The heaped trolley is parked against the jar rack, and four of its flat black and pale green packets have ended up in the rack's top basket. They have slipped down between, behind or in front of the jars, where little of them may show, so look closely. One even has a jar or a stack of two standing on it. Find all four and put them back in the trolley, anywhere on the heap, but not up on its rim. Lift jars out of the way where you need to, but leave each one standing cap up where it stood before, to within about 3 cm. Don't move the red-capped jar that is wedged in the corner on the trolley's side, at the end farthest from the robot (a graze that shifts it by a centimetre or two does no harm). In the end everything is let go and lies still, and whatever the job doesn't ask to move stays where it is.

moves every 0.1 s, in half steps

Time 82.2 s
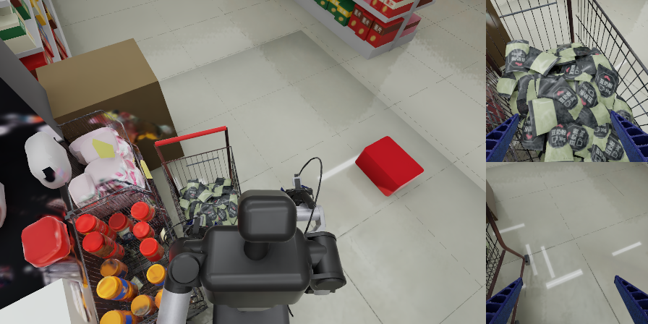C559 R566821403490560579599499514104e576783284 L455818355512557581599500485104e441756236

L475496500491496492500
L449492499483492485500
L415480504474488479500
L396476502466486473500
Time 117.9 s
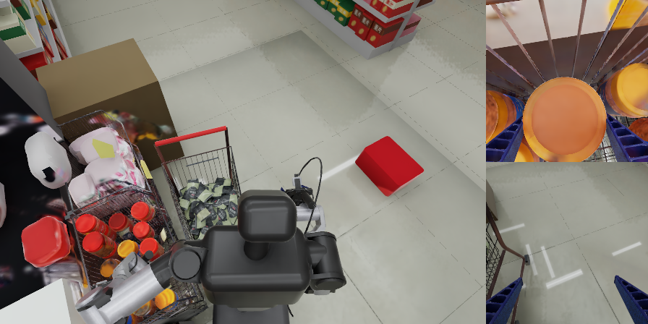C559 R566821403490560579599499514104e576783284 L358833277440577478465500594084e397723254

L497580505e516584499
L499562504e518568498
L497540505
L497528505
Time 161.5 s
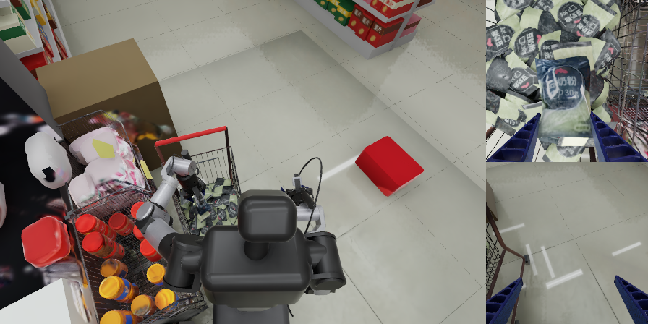C559 R566821403490560579599499514104e576783284 L446828386518596480414505449056e416752336

L592536538
L561548527
L535554518
L510546505
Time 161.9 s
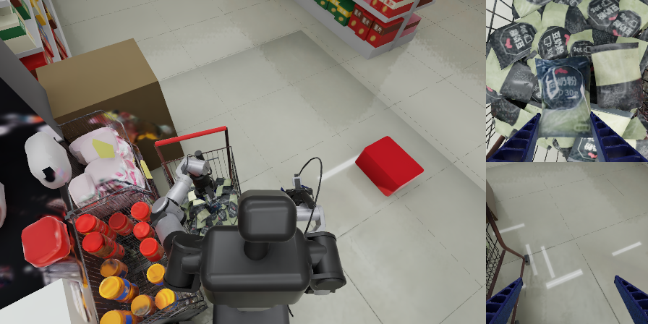C559 R566821403490560579599499514104e576783284 L457838391518596480414505449056e428755342

L505532503
L498518501501500502524
L498506501501500502524
L501500502501500502519
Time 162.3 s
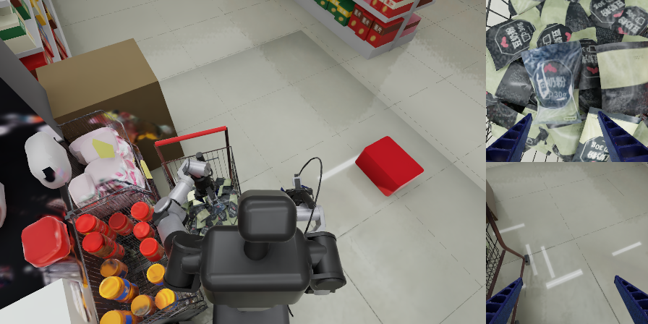C559 R566821403490560579599499514104e576783284 L458841391517596480414505449077e429756342

hold
hold
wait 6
L497472503
L494446506
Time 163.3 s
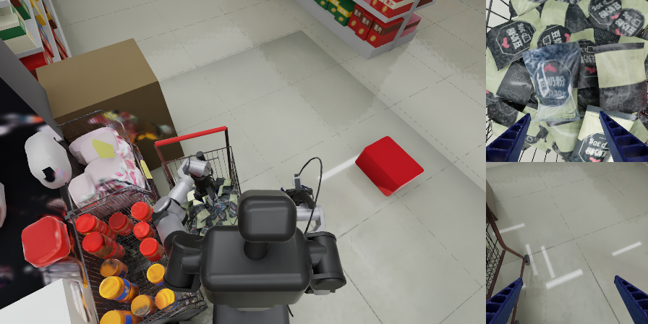C559 R566821403490560579599499514104e576783284 L457837391516597480414504449079e428755342

L493412511
L497392509
L499396509
L502414506
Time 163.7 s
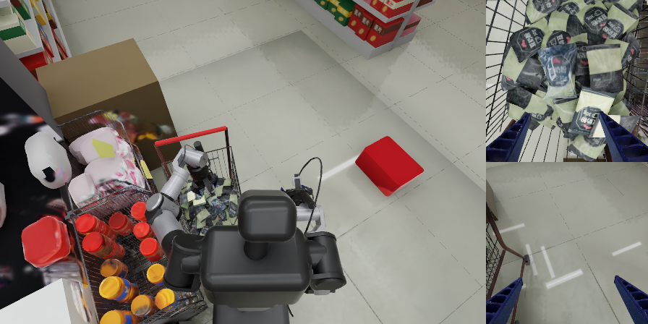C559 R566821403490560579599499514104e576783284 L456819392517597480414504449079e424749344

L501442502
L501460502
L499480498
L500492500
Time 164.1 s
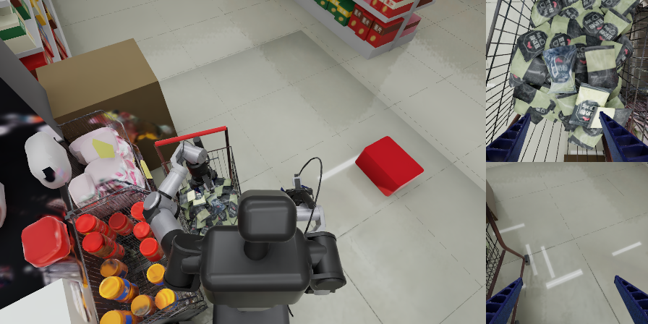C559 R566821403490560579599499514104e576783284 L457811393516597480414504449079e422746344

hold
hold
hold
hold
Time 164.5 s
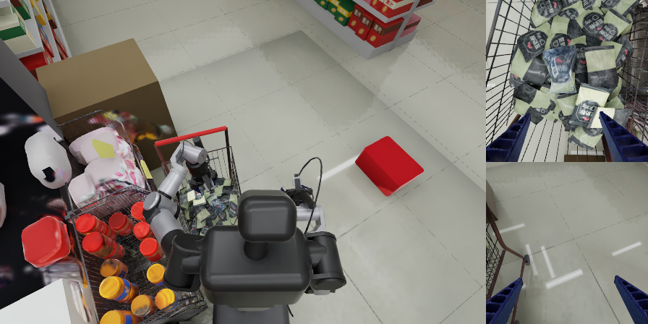C559 R566821403490560579599499514104e576783284 L457810392517597480414504449079e422746344

hold
hold
hold
hold
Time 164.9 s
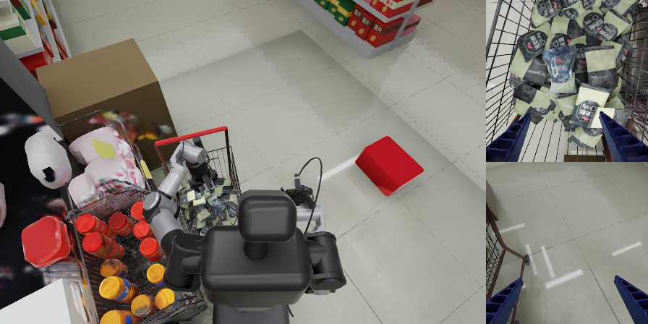C559 R566821403490560579599499514104e576783284 L457810392517597480414504449079e422746344

hold
hold
hold
hold
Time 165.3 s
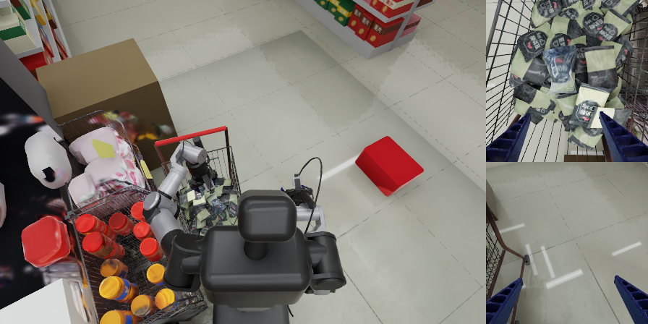C559 R566821403490560579599499514104e576783284 L457810392517597480414504449079e422746344

done
